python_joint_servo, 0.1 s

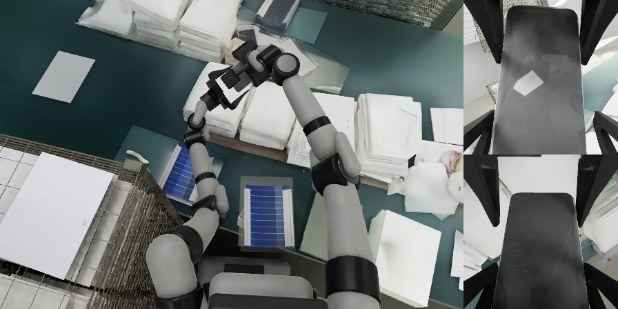R joints -70 -2 -35 -45 -44 -14 -72, 663 35 372, 38 16 -91, 67 64 39, 76. L joints -20 -22 35 -62 -21 -39 -72, 660 69 316, 59 -78 22, -68 -63 -39, 89. Camera 25 52 1212, 38 2 -92, 5 -100 0
right.servo_j([-1.229, -0.036, -0.612, -0.786, -0.768, -0.236, -1.250])
right.gripper.move(0.076)
left.servo_j([-0.350, -0.385, 0.615, -1.085, -0.365, -0.675, -1.253])
left.gripper.move(0.089)

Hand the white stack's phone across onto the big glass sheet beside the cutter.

right.gripper.move(0.036)
left.servo_j([-0.364, -0.382, 0.611, -1.078, -0.379, -0.672, -1.235])
left.gripper.move(0.090)
